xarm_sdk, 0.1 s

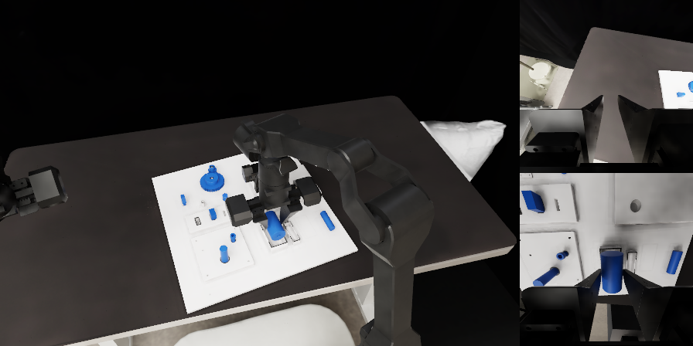R 327 -139 67, -1 -1 -100, 9 -100 1, 30. L 370 318 201, 58 12 -81, 21 -98 1, 22. Camera -122 -4 708, 67 -16 -72, -23 -97 0
right.set_servo_cartesian([326.9, -138.7, 66.8, 179.6, 0.3, 5.4])
right.set_gripper_position(294)
left.set_servo_cartesian([370.3, 318.3, 201.0, 179.5, -36.1, 12.7])
left.set_gripper_position(215)

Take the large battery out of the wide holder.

right.set_servo_cartesian([326.9, -138.8, 77.4, 179.5, 0.6, 5.4])
right.set_gripper_position(223)
left.set_servo_cartesian([370.4, 318.5, 200.9, 179.6, -36.1, 12.7])
left.set_gripper_position(217)
